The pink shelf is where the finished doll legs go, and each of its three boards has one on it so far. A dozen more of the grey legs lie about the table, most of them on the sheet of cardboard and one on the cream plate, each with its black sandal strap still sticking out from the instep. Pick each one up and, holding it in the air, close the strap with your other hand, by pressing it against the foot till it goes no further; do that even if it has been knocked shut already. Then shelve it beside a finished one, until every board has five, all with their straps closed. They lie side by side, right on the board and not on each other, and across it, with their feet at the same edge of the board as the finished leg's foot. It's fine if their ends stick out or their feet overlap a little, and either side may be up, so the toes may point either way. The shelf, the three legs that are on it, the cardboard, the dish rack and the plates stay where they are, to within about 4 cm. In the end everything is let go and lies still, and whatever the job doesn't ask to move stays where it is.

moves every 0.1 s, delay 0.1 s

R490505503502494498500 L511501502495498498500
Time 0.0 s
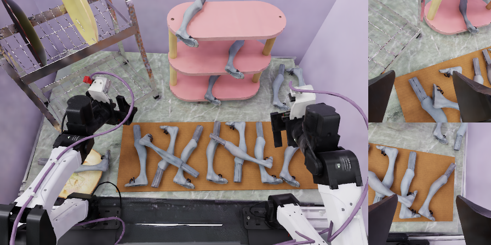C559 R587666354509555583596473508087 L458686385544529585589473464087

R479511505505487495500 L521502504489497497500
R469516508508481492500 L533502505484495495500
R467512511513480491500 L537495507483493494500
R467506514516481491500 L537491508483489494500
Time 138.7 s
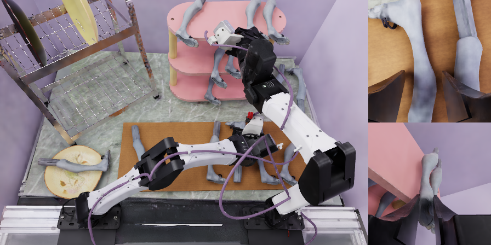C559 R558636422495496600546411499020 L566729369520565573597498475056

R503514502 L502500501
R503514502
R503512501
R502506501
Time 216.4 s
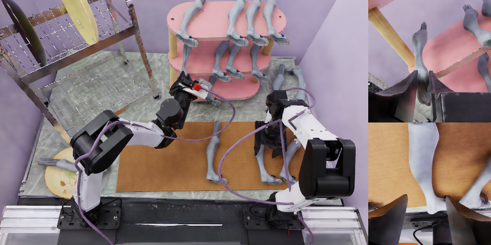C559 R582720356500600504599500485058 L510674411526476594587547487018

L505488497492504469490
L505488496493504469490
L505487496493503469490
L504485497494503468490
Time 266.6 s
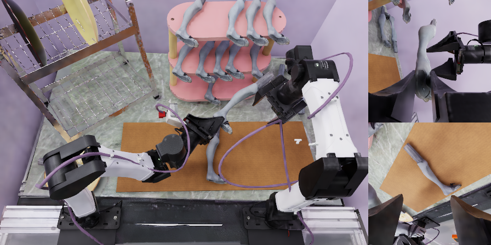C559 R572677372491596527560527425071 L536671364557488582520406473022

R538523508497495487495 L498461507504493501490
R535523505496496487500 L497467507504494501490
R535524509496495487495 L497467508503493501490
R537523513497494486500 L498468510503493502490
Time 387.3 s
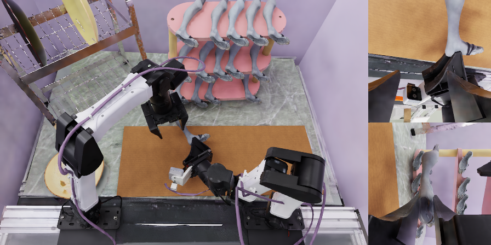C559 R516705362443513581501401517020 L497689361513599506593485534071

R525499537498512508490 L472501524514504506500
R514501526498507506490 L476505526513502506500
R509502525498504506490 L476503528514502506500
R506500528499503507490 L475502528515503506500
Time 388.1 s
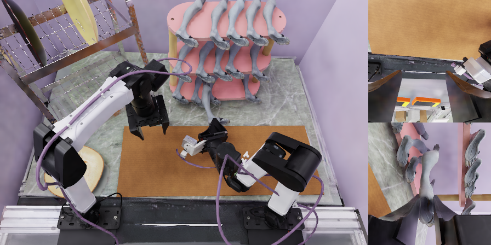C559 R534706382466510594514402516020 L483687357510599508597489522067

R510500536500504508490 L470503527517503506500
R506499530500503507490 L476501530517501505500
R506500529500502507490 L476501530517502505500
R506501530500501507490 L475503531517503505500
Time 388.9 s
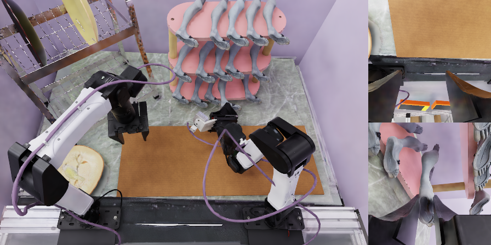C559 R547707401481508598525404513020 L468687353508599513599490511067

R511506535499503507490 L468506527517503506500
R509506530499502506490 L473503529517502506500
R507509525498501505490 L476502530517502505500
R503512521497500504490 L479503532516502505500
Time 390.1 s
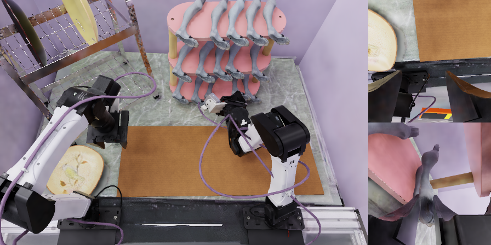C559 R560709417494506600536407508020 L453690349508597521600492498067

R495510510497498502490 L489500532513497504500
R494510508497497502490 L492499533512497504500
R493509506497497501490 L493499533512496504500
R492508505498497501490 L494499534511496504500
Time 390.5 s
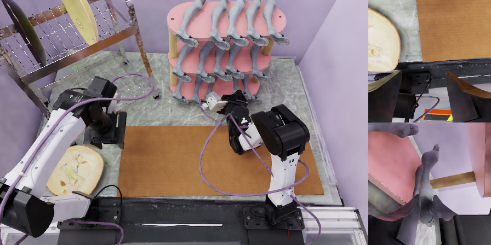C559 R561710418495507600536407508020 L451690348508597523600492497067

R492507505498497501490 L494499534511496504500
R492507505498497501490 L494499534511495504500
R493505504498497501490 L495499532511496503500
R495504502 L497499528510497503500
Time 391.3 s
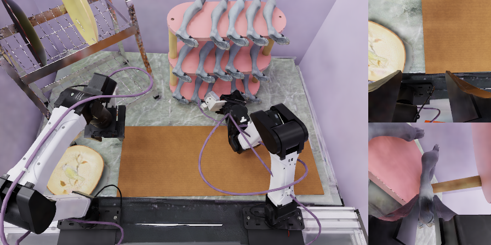C559 R559712420492509599537408511020 L450691356504595531600496500067

L501499501
L501498500
L501498499
L501498499
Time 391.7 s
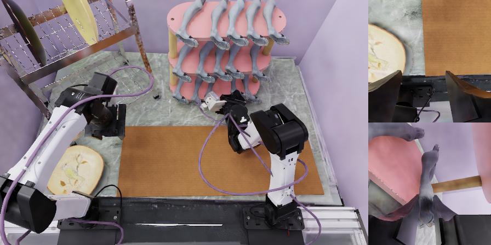C559 R559712420492509599537408511020 L450691357504595532600496500067

L501498499
L501498499
L501499498
L501499498
L500500498
L500500498
L500500498
L500500498
L500500498
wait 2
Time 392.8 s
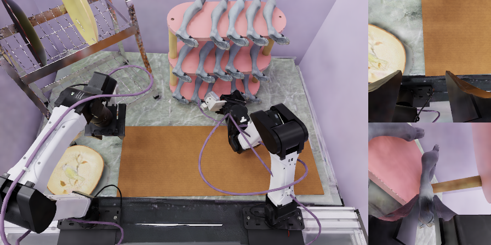C559 R559712420492509599537408511020 L450690357504594533600496500067

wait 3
R499503502502499501490
R498507504504498503490
R498512506504498503490
R499512506503499502490
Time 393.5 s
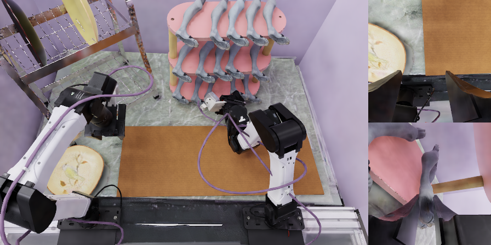C559 R558714420492509599537408512020 L450690357504595532600496500067

R501507506503500502490
R502498505504500502490
R502497505504500502490
R503500504503500502490
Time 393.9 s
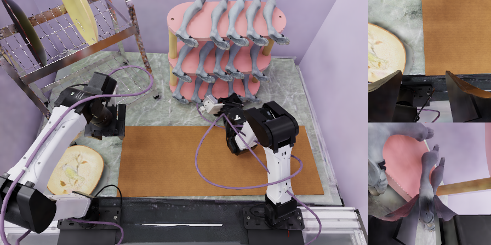C559 R558718421490509599537408512020 L450690357504595532600496500067

R504503504
R504503503
R504503503
R504502503501501501490
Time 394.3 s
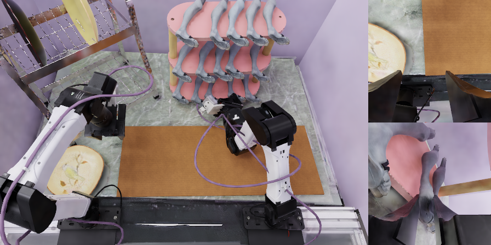C559 R558720422490509599537408512020 L450690357504595532600496500067

R504502503
R504501502
R504501501
R505501501
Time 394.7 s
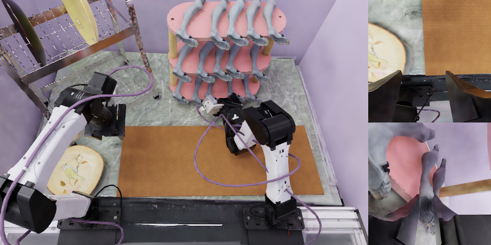C559 R557720422490508599538408511020 L450690357504595532600496500067

R505501501
R505501501
R504501501
R502501500
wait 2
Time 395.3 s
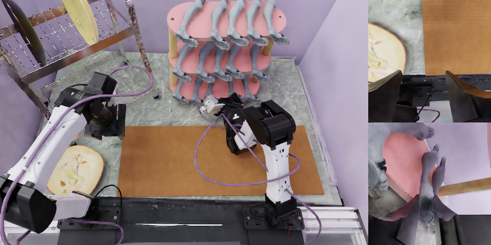C559 R558720422491508599538408511020 L450690357504595532600496500067

hold
R500501500500500500540
R500501500500500500540
R500501500500500500536
R500502499
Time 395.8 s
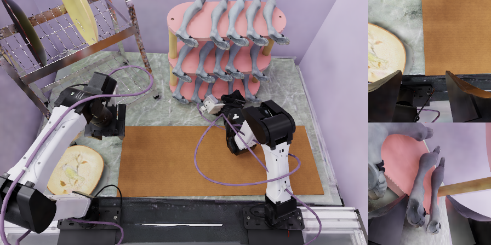C559 R558719423491507599539408510058 L450690357504595532600496500067

R500504499
R500504499
R501504499
R501511500491500499500
R500518500484500499500
R500519502481500499500
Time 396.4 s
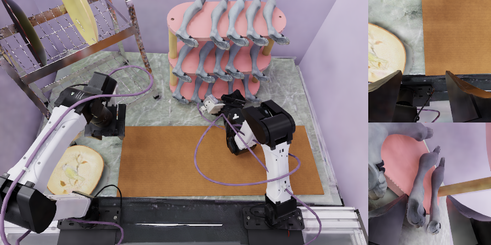C559 R559721422491509599538408512059 L450690357504595532600496500067

R500510503481500499500
R500506503484499500500
R500501502487499500500
R500497495492500500500
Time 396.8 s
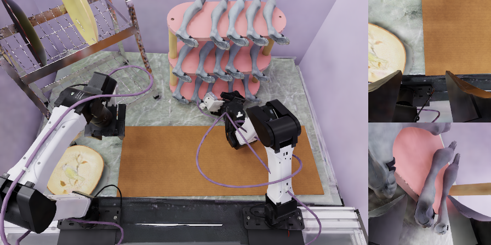C559 R559725424492523597538411525059 L450690357504595532600496500067

R501493487496500500500
R502488477
R503487467
R504487456
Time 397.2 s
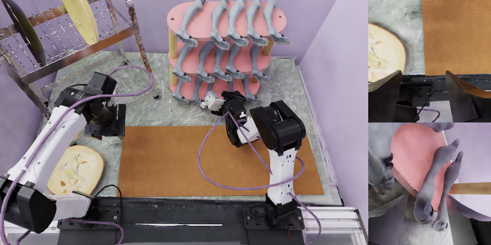C559 R560724422492527596538412528059 L450690357504595532600496500067

R504484453500501500500
R504483457
R504466458507502499500
R506452458511502499500
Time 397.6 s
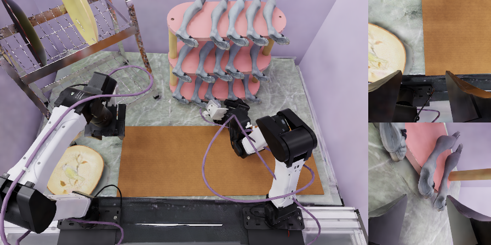C559 R560720410491529595538412530059 L450690357504595532600496500067

R504436461517502499500
R503424468521502500500
R504446480515502499500
R506475486507502497500
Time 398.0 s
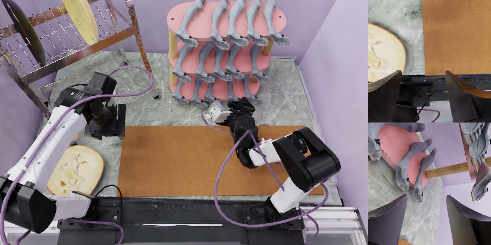C559 R559700400490511599540410515059 L450690357504595532600496500067

R506500490500502496500
R505510491497502495500
R505510491497502495500
R505510491497502496500
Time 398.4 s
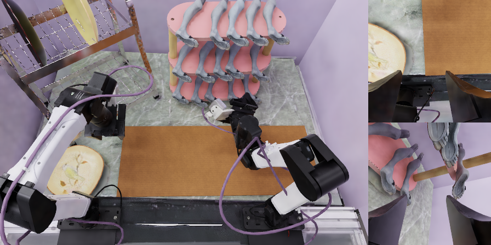C559 R560695400491506599540409509059 L450690357504595532600496500067

R503508493498501496500
R502504496
hold
hold
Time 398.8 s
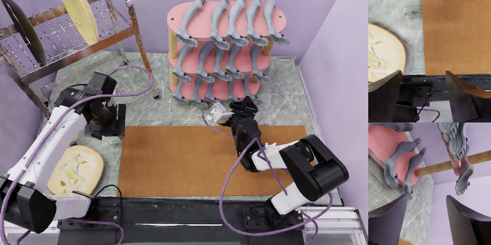C559 R561697398492509599537408511059 L450690357504595532600496500067

hold
hold
hold
hold
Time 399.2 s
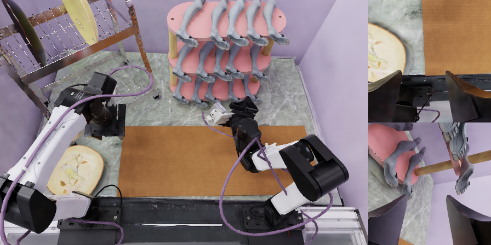C559 R561698398492509599537408511059 L450690357504595532600496500067

hold
hold
hold
hold
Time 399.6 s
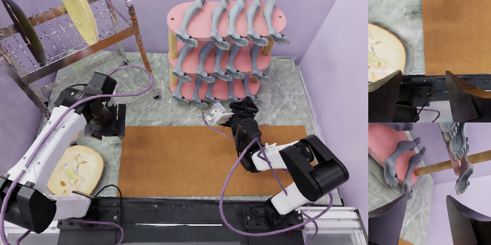C559 R561697398492509599537408511059 L450690357504595532600496500067

hold
hold
hold
hold
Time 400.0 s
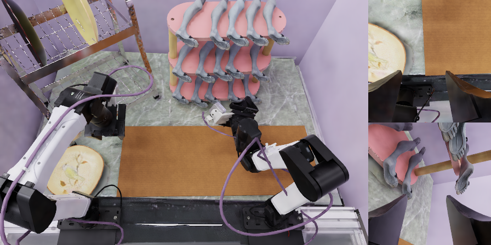C559 R561697398492509599537408511059 L450690357504595532600496500067

done
